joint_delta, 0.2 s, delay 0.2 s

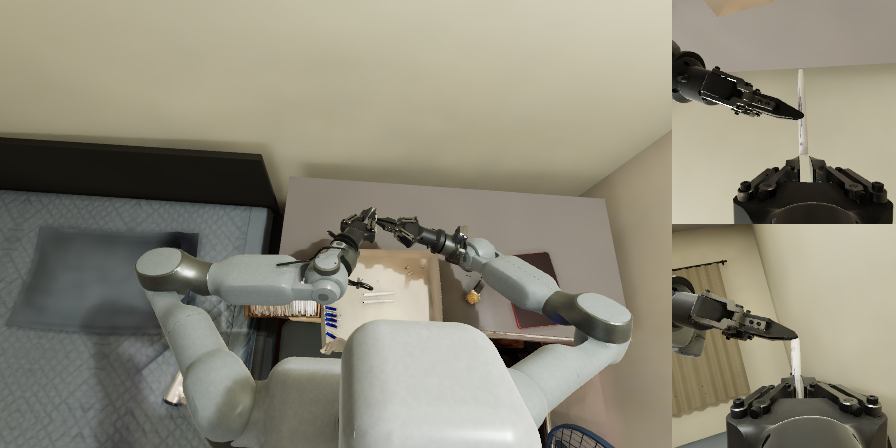R joints -5 31 -70 83 95 35 -58, 467 -62 302, 23 96 17, 95 -18 -24, 9. L joints -4 -52 56 -129 83 -5 67, 475 -45 354, 77 -41 -49, 34 91 -22, 13. Camera 68 44 1289, 36 1 -93, 4 -100 1

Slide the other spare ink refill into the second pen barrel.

R501498494497482499504491 L501506500485500502509501
